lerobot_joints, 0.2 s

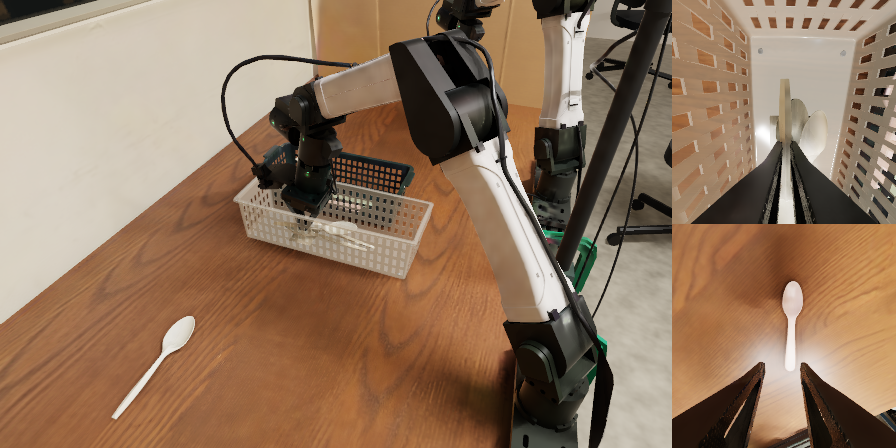R joints -46 108 84 -55 -1 -10, 269 -535 97, 12 -10 -99, -61 -79 1, 38. L joints -31 131 105 -54 -5 -30, 424 28 39, 19 0 -98, 2 -100 1, 9. Camera 120 633 540, 30 -74 -60, -93 -37 0
{"right_j1.pos": -46.3, "right_j2.pos": 108.0, "right_j3.pos": 83.6, "right_j4.pos": -55.5, "right_j5.pos": -1.2, "right_j6.pos": -9.8, "right_grip.pos": 42, "left_j1.pos": -30.9, "left_j2.pos": 130.7, "left_j3.pos": 104.7, "left_j4.pos": -54.0, "left_j5.pos": -4.8, "left_j6.pos": -30.3, "left_grip.pos": 10}

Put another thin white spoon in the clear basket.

{"right_j1.pos": -46.7, "right_j2.pos": 108.8, "right_j3.pos": 83.6, "right_j4.pos": -55.4, "right_j5.pos": -1.7, "right_j6.pos": -10.5, "right_grip.pos": 43, "left_j1.pos": -30.9, "left_j2.pos": 130.7, "left_j3.pos": 104.7, "left_j4.pos": -54.0, "left_j5.pos": -4.8, "left_j6.pos": -30.4, "left_grip.pos": 0}
